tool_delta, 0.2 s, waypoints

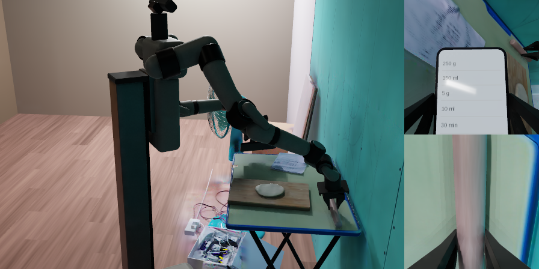R 472 816 1479, 15 98 16, 99 -13 -11, 26. L 273 750 1936, 65 49 -58, -3 -75 -66, 76. Base. Camera 835, 0 34 94, 100 0 0

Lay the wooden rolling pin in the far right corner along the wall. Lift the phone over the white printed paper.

R504502498499501500532 L508517507484506482490 B500500500
